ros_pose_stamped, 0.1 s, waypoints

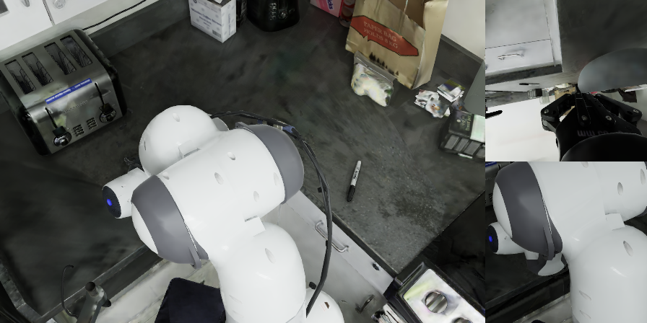R 464 232 102, 77 -41 -49, 55 81 19, 5. Camera -195 -4 1112, 54 15 -83, 26 -97 0
pose: {position: {x: 0.4642, y: 0.2315, z: 0.1016}, orientation: {x: 0.299, y: 0.810, z: -0.068, w: 0.499}}
gripper: {position: 0.0053}

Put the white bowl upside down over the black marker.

pose: {position: {x: 0.4635, y: 0.2291, z: 0.1077}, orientation: {x: 0.300, y: 0.810, z: -0.074, w: 0.499}}
gripper: {position: 0.0000}
